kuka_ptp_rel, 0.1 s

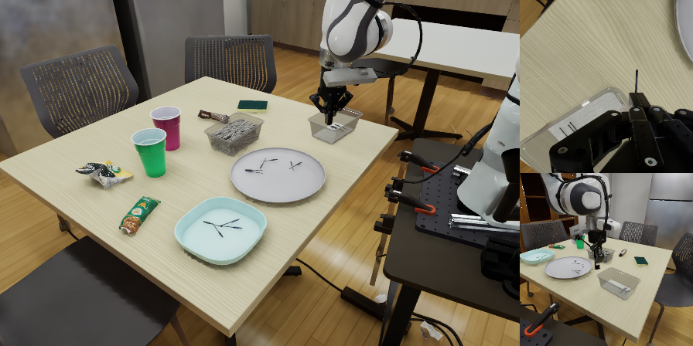R joints -18 13 -4 -144 0 157 29, 434 -172 97, -1 -1 -100, 79 62 -1, 3. Camera 215 790 583, 35 -74 -58, -91 -42 -1

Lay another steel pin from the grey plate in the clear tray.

PTP_REL {A1 -1.58, A2 0.35, A3 0.03, A4 1.18, A5 0.00, A6 -0.84, A7 -4.48}
GRIP(0.4)
